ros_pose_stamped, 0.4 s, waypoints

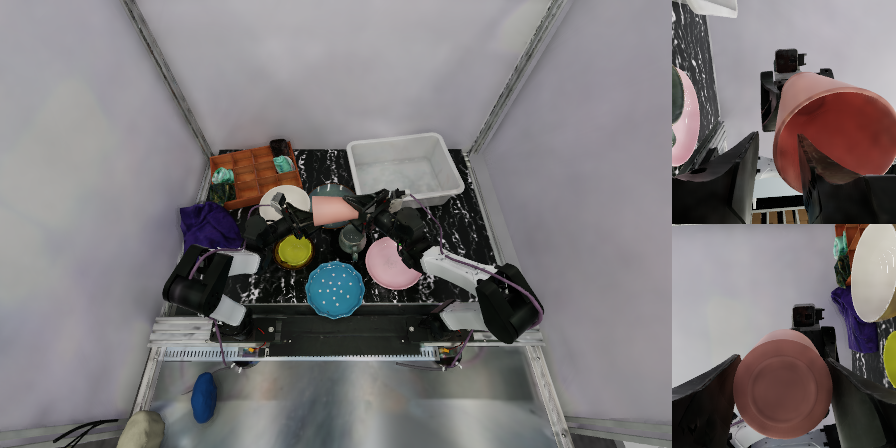R 300 -23 261, 71 70 -3, -3 -1 -100, 68. L 283 66 222, 52 -85 8, 1 9 100, 29. Camera -178 15 971, 51 0 -86, 0 -100 0
right_pose: {position: {x: 0.3001, y: -0.0228, z: 0.2614}, orientation: {x: -0.659, y: 0.283, z: -0.264, w: 0.645}}
right_gripper: {position: 0.0679}
left_pose: {position: {x: 0.2830, y: 0.0656, z: 0.2216}, orientation: {x: 0.649, y: 0.201, z: 0.178, w: 0.712}}
left_gripper: {position: 0.0288}

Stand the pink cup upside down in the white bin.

right_pose: {position: {x: 0.3472, y: -0.0730, z: 0.2804}, orientation: {x: -0.715, y: 0.256, z: -0.334, w: 0.559}}
right_gripper: {position: 0.0274}
left_pose: {position: {x: 0.2883, y: 0.0737, z: 0.2099}, orientation: {x: 0.720, y: 0.214, z: 0.231, w: 0.619}}
left_gripper: {position: 0.0295}
